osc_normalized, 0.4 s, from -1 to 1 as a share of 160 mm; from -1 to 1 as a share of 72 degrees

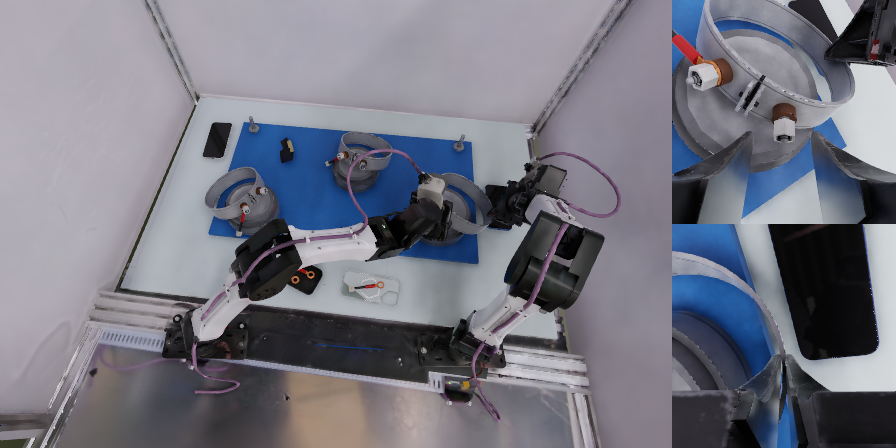R 362 -430 57, 58 4 -81, -36 -89 -30, 5. L 304 -262 123, 67 -63 -40, -54 -78 32, 47. Camera -149 -25 937, 47 3 -88, 3 -100 -1

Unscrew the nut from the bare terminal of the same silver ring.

[0.000, 0.000, 0.000, 0.000, 0.000, 0.000, 1.00, 0.000, -0.005, 0.007, 0.026, -0.027, -0.012, 1.00]
